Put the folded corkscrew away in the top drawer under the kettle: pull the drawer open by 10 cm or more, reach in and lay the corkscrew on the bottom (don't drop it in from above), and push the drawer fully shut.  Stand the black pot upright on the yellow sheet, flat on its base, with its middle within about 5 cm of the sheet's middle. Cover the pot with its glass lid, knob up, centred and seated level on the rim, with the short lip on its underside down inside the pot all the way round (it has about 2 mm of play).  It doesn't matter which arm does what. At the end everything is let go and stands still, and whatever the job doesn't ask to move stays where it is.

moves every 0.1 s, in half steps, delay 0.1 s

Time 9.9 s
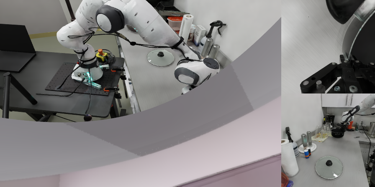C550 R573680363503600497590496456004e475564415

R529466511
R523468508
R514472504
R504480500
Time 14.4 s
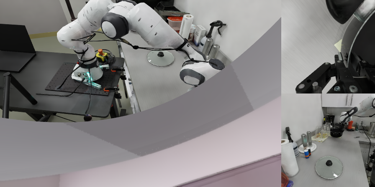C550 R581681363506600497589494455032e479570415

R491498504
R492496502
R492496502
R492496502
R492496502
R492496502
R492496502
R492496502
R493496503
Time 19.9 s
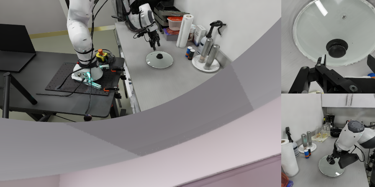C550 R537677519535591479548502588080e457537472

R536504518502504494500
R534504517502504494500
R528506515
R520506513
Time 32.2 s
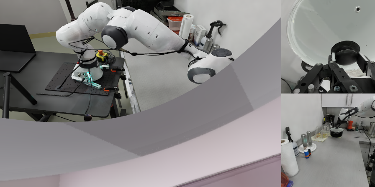C550 R608660349536591479549500587045e478577409

R504502500
R501500498
hold
hold
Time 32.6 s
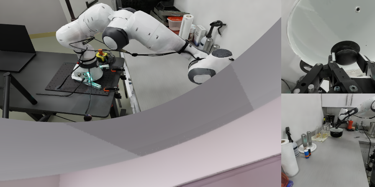C550 R608661349536591479549500587045e479578409

R499502497
hold
R499506497
R500506500
R500508500
R500510500
R500514500
R500518500
R500522500
R500524500
R500522500
R502520501
R502520501
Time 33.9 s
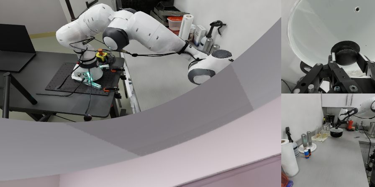C550 R608661349536591479549501587045e479579409

R502520501
R502520501
R502520501
R502520501
R502520501
R500508500
R500496500
R500492500
R500488500
R500484500
R500478500
R500472500
R500468500
R498468499
R496474502
R495478504
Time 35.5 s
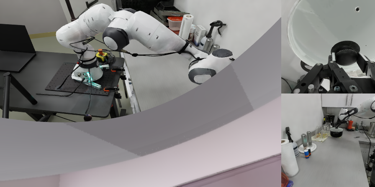C550 R609660348537591479549500587045e479579409

R494482506
R493484507
R491484506
R491486506
R491488506
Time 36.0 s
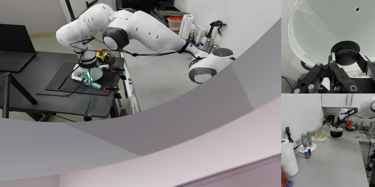C550 R609658348537590478549501587045e479578409

R491494506
R491500506
R491504506
R492506505
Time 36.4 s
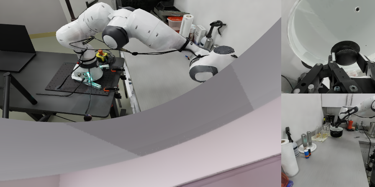C550 R609657349536591479549501587045e479577410

R494504501
hold
R500498496
R500498496
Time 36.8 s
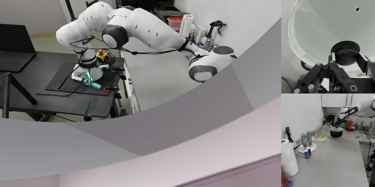C550 R608658349536591479549501587045e478576410

R502498497
hold
hold
hold
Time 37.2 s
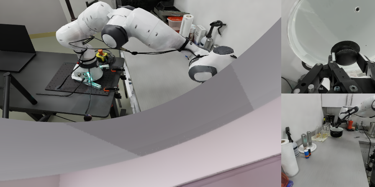C550 R608657349536591479549500587045e478576409

R505504503
R506508506
R506512506
R505516503
R506514502
R506512499
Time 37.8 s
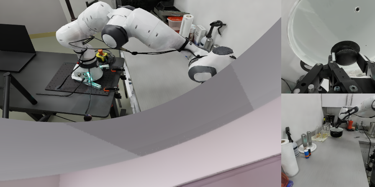C550 R608659350536591480549500587045e478576409

R506510499
R507508497
R507508497
R507506497
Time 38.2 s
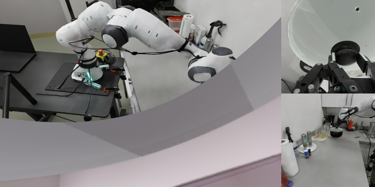C550 R608659350536591480549500587045e478576409

R507506497
R507506497
R507506497
R505506496
R505504496
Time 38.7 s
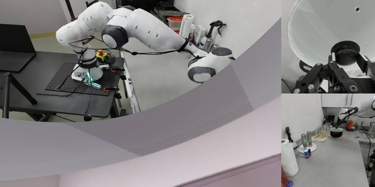C550 R608660350536591480549500587045e478576409

R505502496
R505500496
R505498496
R505496496
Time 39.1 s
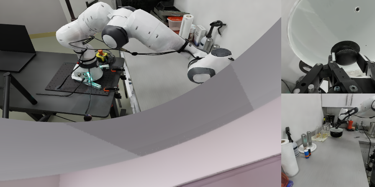C550 R608660350536591480549500587045e478577409

R504498498
hold
hold
hold
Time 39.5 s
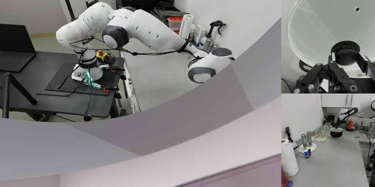C550 R609660350537591479549500587045e479577410

hold
hold
hold
hold
R498500499
R500500500
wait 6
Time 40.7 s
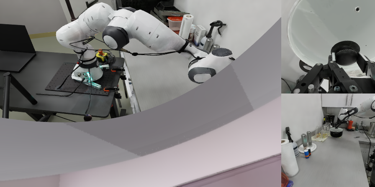C550 R609660350536591479549500587045e479578410

R500502500
hold
R500504500
R500506500
R500506500
R500506500
